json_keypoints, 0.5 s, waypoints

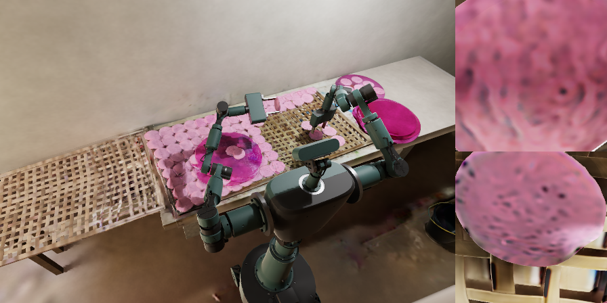R 468 -427 72, 0 1 -100, 17 -98 -1, 79. L 510 -128 305, -16 -99 2, 88 -13 45, 66. Camera -396 481 1182, 61 -23 -76, -36 -93 0
{"right": {"points": [468.1, -428.1, 191.8, 459.0, -378.0, 72.4, 476.3, -475.5, 71.2]}, "left": {"points": [528.8, -9.6, 302.7, 547.9, -133.8, 324.3, 472.1, -122.5, 285.9]}}

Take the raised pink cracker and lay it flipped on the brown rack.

{"right": {"points": [469.0, -422.5, 190.9, 459.4, -367.5, 73.6, 476.9, -465.4, 68.6]}, "left": {"points": [532.0, -14.0, 302.5, 553.9, -137.1, 325.3, 477.4, -128.3, 293.0]}}
